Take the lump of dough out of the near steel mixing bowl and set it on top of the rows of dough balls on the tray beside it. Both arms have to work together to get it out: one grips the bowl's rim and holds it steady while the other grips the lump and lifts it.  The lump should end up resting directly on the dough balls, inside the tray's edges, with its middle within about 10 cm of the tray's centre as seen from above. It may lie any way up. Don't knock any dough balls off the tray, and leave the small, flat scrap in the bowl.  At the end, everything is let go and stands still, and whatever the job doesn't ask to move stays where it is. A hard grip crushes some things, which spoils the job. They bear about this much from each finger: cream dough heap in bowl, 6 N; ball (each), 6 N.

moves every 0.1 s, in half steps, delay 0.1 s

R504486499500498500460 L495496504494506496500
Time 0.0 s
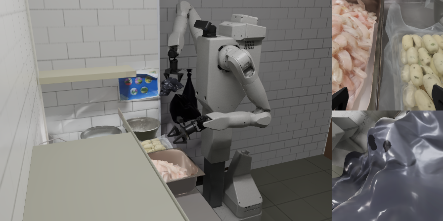C520 R513644777500600499412501547089e535519858 L504693636412537469467500594089e652682693

R502470499501494502460 L491496505491512493500
R504452499501490502474e565436467 L480488509485522486500
R502442499501488504495e579420454 L474480509480528484500
R504434499504484505500e591418450 L466472512474536479500
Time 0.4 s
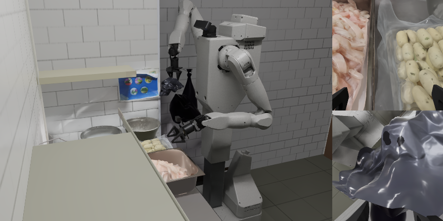C520 R516639776503600497410504543047e540516857 L502693638412541475477508597089e651682686

R504428492503482508500e593436462 L463472517469542477500
R504444482503482508500 L458470519466548474500e463486314
R506458475502480506500 L455468522462554469500e445474291
R512476466501478502500e515454444 L449466524457560466500e420458269
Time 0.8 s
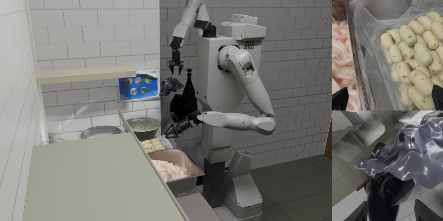C520 R518627772501600498404501529049e553503847 L495689643414551491505526597089e647682660

R514484461501478502500e511440422 L443460526452564464500e396440252
R508492455503476503500e494430396 L440462527448570459500e370418240
R507502453505476502500 L437462526443574456500e343396235
R506514449504480501500 L435464527439580453500e320378241
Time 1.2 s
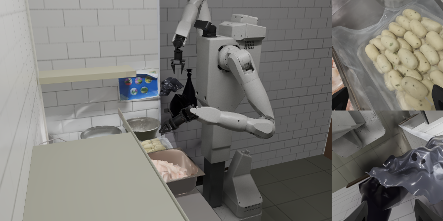C520 R521625764500600498401500515049e553496837 L489686649419559502529536589089e639679640

R505518441502480499500e452462396 L433466525434584451500e296362253
R501522442502482499500e454462385 L429470533431590448500e273352271
R493522443503482501500e450470386 L424474537425598443500e248344291
R493526443503482501500 L418480545420606441500e225342316
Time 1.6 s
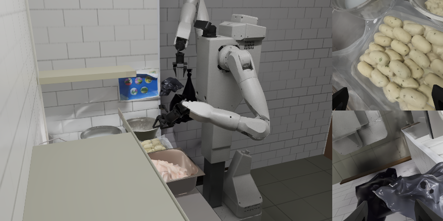C520 R523629751500600499400500499049e541490818 L482683657427567513554544572089e623672622

R494528445502484499500 L410486552415616436500e202340340
R495528442502484499500 L403494563410626434500e178342370
R493530443503486501500 L396500574404634431500e157342400
R493530443503486501500 L390508585399644429500e136342431
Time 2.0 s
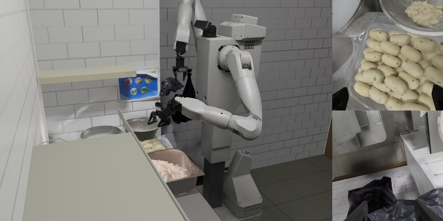C520 R523634742501600500401501490049e531489803 L477682665435573521568545557089e610669615

R493530443500486500500 L381516596394654426500e114338462
R492532441500486500500 L373524609391666423500e095334496
R492532441500486500500 L362530622386676421500e075328532
R492532441501484502500 L355536632383684420500e064322566
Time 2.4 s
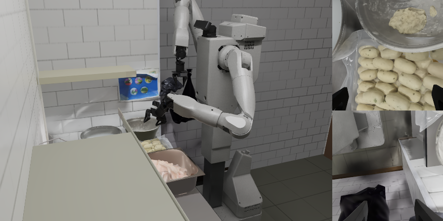C520 R522640730501600500402501479049e521492786 L471684675447580528583544534089e594663611

R492530441501484502500 L349540645379692419500e053316603
R494528445501486502500e462526439 L346542642380694421500e057312627
R493526449500488500500e465528447 L345542640378694423500e063306651
R495522460502490499500 L350540630380688427500e081304659
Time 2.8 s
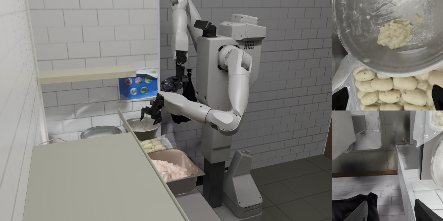C520 R522645720501600500404501471049e515496774 L466686684459585532591539513089e579659610

R492516465501492502500 L354536618383680430500e101302669
R497508478501494502500 L364530598387666437500e136316666
R495502491 L376522575394652444500e174328659
R494500496 L384514555401636452500e211342650
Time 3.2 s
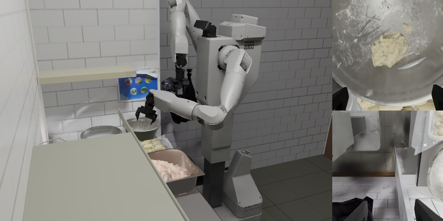C520 R522648716501600501406501467049e512499768 L461690695478593531593529479089e558651615

R494498496 L394504536410618459500e250358639
R494498496 L405494520419598469500e293376622
R494498496 L418484507433578477500e336394601
R495498498 L432476498449556486500e381416577
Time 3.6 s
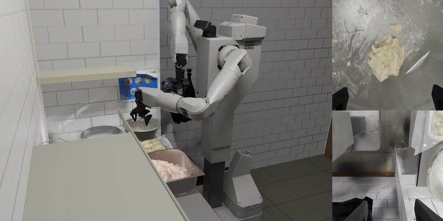C520 R521648715501600500406501467049e512499768 L454694701499599512581507442089e539642624

L447472495466534493500e423440552
L466474499485514499500e460468526
L488484502
L501502491
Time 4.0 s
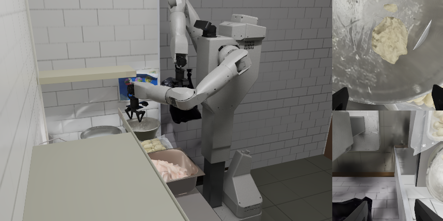C520 R521648715501600500406501467049e512499768 L447689702502600497571496429089e527633632

L504508492
L502504495
hold
hold
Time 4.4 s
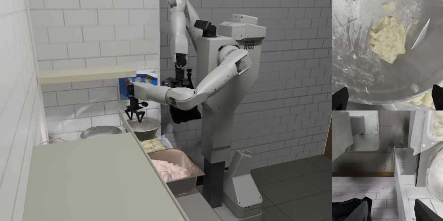C520 R521648715501600500406501467049e512499768 L447690701503600496571496430089e527634631

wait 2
R497504499e499502496
R490512497e492508488
R480526496499502498500e484516478
R470544498499504496500e476524466
R464556500499504496500e469534458
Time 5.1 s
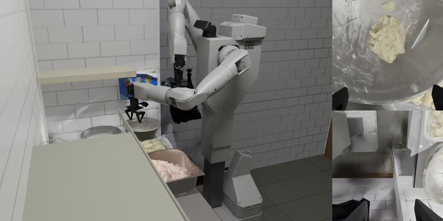C520 R517651714501600499405501468049e510501765 L447690700503600496571495430089e527634631

R460566501501504497500e466540450
R454574503e462546445
R448582507501502497500e463552441
R448586514e463556441
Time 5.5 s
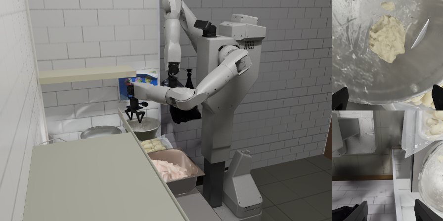C520 R507664715502600499405502470049e503509756 L447690700503600496571495430089e527634631

R448586520e465560440
R453586523e469560441
R455582524503498501500e472562442
R460578524e475560447
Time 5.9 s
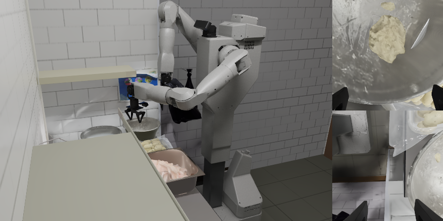C520 R497678718502600499404502471049e498518747 L447690700503600496571495430089e527634631

R465570522503496501500e479556452
R468560524503494501500e484550459
R477548519500494500500e488542466
R484536514e493532473
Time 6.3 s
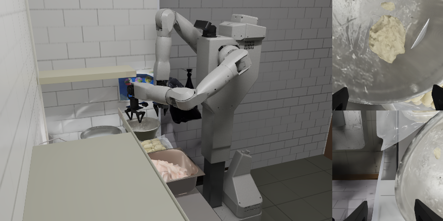C520 R489690723501600500405501468049e494528739 L447690700503600496571495430089e527634631

R491524510e494520483
R499512503e497510492
R502504499
hold
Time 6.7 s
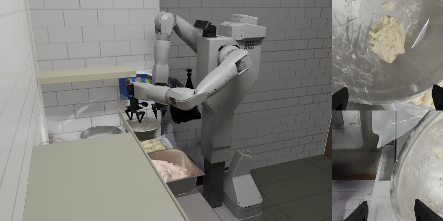C520 R487694724501600500405501468049e493533735 L447690700503600496571495430089e527634631

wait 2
R497534499501498502500 L501518502498500501500
R492566496 L501534504496500501500
R500570500e440572529 L501558508492500503500
R512554504e455556524 L502574512492500503500e489500518
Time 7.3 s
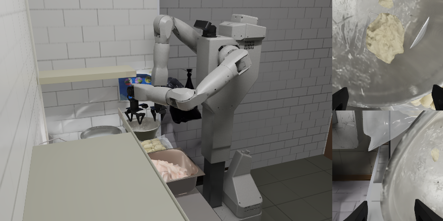C520 R485701724499600500406499466049e491537734 L447694699502600494571494430089e527634632

R503524503499502498460e475526519 L504584518491500503500e487502524
R498510507502500499460 L503584514487498505500
R498502501500500500473 L496574512488498508500
R502500499500500500492 L507576514489498506500
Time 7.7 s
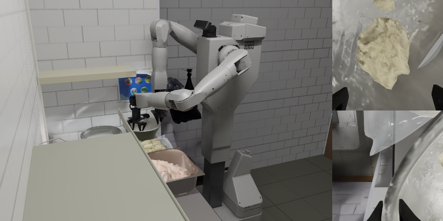C520 R486706724500600500406500466017e486543737 L448711700500599486572490431089e527637636

R504502501502500499493 L517568511491498503500
R504502501502500499493 L518558509491500503500
L507532508494500502500
L501516508e509522514
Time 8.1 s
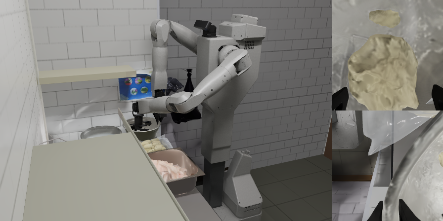C520 R486705724500600500406500466017e486543736 L452725701499598478572486432089e528642641

L496502506e507516508
hold
L505506502
L501502504
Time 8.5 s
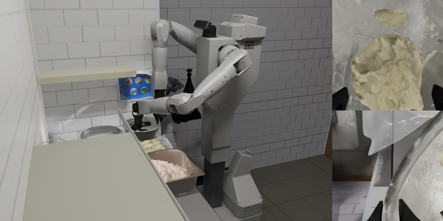C520 R486706724499600500406500466017e487543736 L450724702497598479573487433089e528644642

hold
hold
L499512504499498503500
L498522507
L499526504
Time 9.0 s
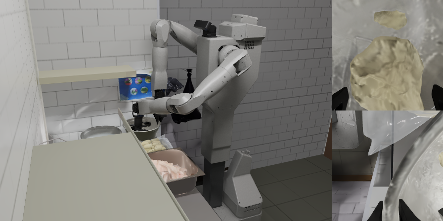C520 R486706724499600500406500466017e487543736 L450726702497598478574487434089e528644643

L501522502
L499512498e510516505
L497508499e510516505
L503508501502498499489
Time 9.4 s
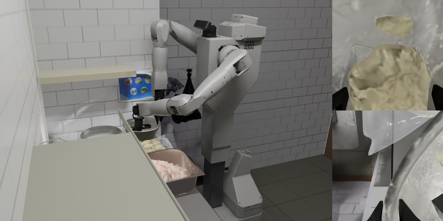C520 R486706724499600500406500466017e487543736 L450729702497598478574488434089e529646644

L502504499500498500489
L500502500500500500494
hold
hold
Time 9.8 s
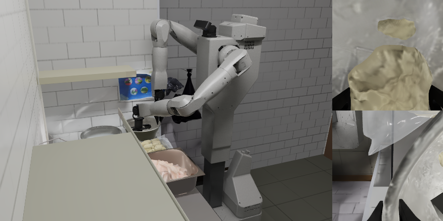C520 R486706724499600500406500466017e487543736 L450730702497598479574488434079e530648644

hold
L503500508508502499500
L505502515516504497500
L508504525522504497500
L511506526522504497500
L511504526516504497500
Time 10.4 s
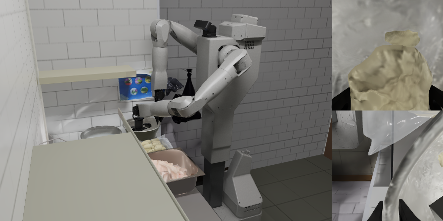C520 R486706724499600500406500466017e487543736 L451730706498599489572493431079e531649644

L509502526509502497500
L507502519504502499507
L505500513502502499507
L501500508503500501505
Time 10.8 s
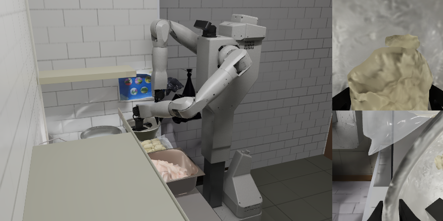C520 R486706724499600500406500466017e487543736 L452731709500600493571496430084e532650643

L499498504
L499498504
L501500504
hold
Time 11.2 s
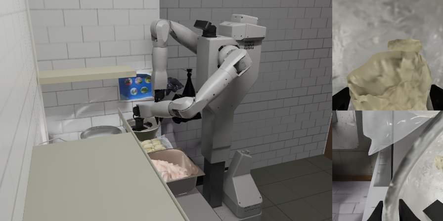C520 R486706724499600500406500466017e487543736 L452731710499600494571497430085e532650644

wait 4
L498502501504504499500
L496504499506506500500
L497506499
L498508494
L498508494
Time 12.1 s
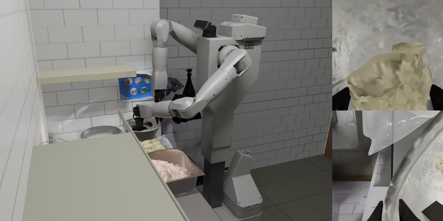C520 R486706724499600500406500466017e487543736 L452731711499600498569499428085e532650643

L498508494
L499508496
L501508496
L501510496
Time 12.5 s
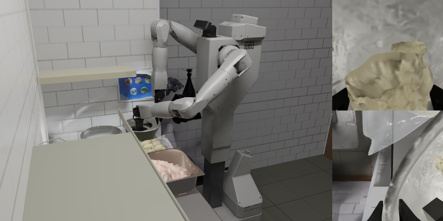C520 R486706724499600500406500466016e487543736 L452732710499600498570499428085e533650644

L501510496
L501510496
L501508496
L500500500
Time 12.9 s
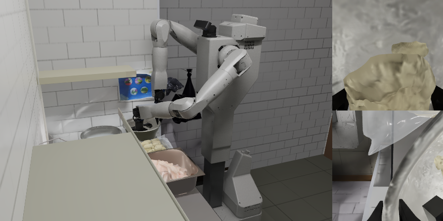C520 R486706724499600500406500466016e487543736 L452733710499600498570499428085e533651644

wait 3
L500500500500500500493
L500502500500500500493
L500502500500500500495
hold
hold
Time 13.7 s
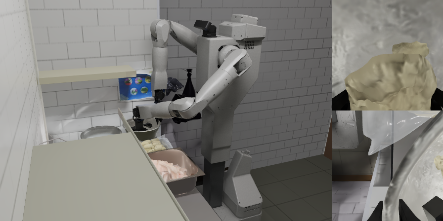C520 R486706724499600500406500466016e487543736 L452733710499600498570499428079e533650644

hold
L499496498
L499490498
L499474498
L497458499
L489438493
L476420487
L465402478501496502500
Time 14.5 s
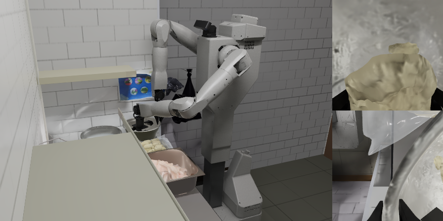C520 R486706724499600500406500466016e487543736 L453726711501600498569498428079e532649642

L459394474
L470392468503488501500
L483394463504480501500
L496410465506476498500
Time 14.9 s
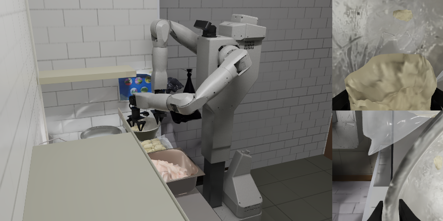C520 R486706724499600500406500466016e487543736 L447707707501600500573499432079e529642637

L501426466506478498500
L502458480504488499500e498470471
L501482491e494476483
L496492495
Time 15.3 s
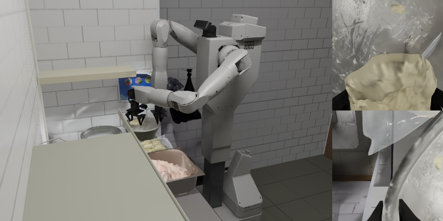C520 R486706724499600500406500466016e487543736 L448696701503600503581500441079e530638631

L494492500
L496494501
L496496501
hold
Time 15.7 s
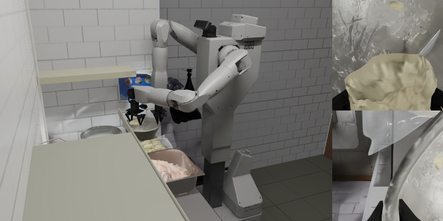C520 R486706724499600500406500466016e487543736 L447695701502600502581500441079e530636630

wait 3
L509496482503498501500
L517492463504496501500
L529488431508494499500
L534490404511490501500e559482412
L543496386513488500500e576482400
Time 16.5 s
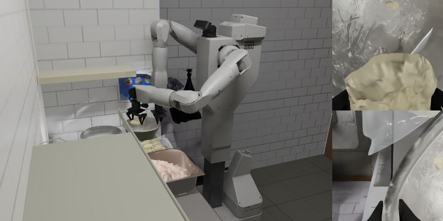C520 R486706724499600500406500466016e487543736 L450692695501600508582504443079e535635623

L550498375513488500500
L544528388511490501500
L539560400509492501500
L533592436506494498500
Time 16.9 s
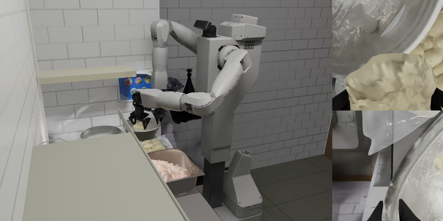C520 R486706724499600500406500466016e487543736 L457693675497599516585511449079e548634608

L528604469
L513580495
L506556500
L500534500
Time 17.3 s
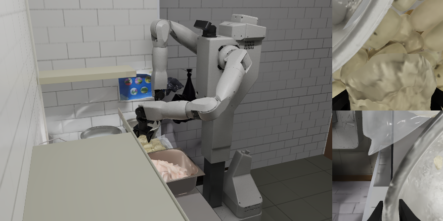C520 R486706724499600500406500466016e487543736 L463713669500598518587509451079e555639606

L495522498
L499518496
L499514498
L501508497
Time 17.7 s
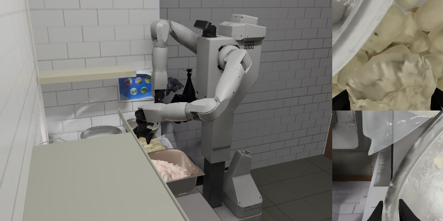C520 R486706724499600500406500466016e487543736 L461715669499598519587510451079e555641607

L501504497
L501502497
L501502497
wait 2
R503500501499500498536 L501502497499500498509
R503500501499500498536 L502502499499500498509
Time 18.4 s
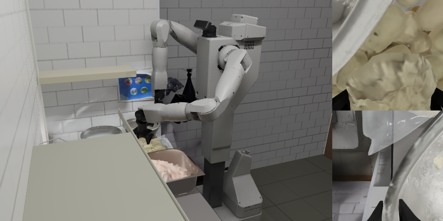C520 R486706724501600501406501466026e487543736 L461715668499598519587510451082e555641607

R497500499499500503526 L500500500500500500506
R495498498499500503506
R496498499
hold
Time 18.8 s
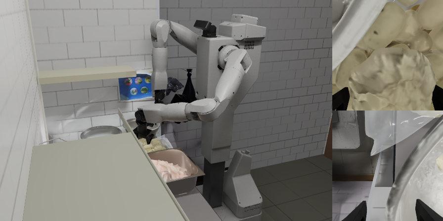C520 R486706724500600501406501466051e486543736 L461715668499598519587510451087e555641607

hold
L501486497
L501474496
R497480499 L501446491
R497462499 L498424482
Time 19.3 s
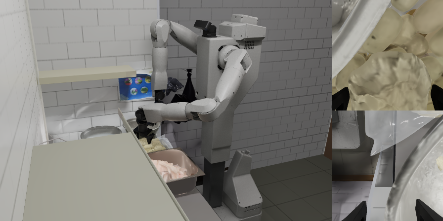C520 R486706724500600501406500466051e486542737 L462714669500598518586509450087e555640607

R492432496e494444574 L492406477
R495412498e497430594 L490404476
R496434501e495448578 L495442487
R489462504 L498480494
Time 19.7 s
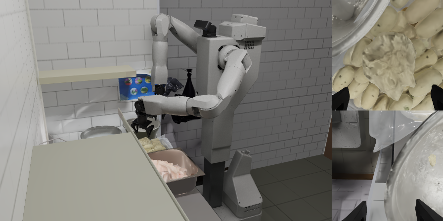C520 R487695723501600500406501465051e487535744 L461697666499598518586510450087e556635603

R497494503
R504504501 L504506501
R503502501
hold
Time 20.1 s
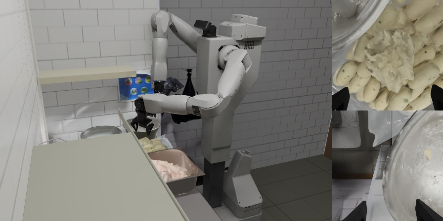C520 R485692724500600500406500467051e487531748 L461696665499598518586510450087e556633602

hold
hold
hold
hold
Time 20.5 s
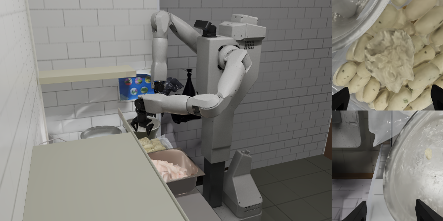C520 R486692724500600500406500466051e487531748 L461696665499598518586510450087e556633602

hold
hold
hold
hold
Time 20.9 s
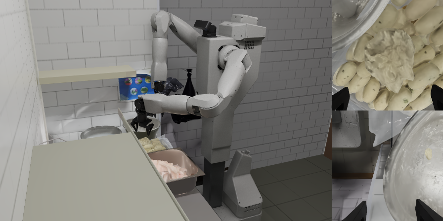C520 R486692724500600500406500466051e487531748 L461696665499598518586510451087e556633602

hold
hold
hold
hold
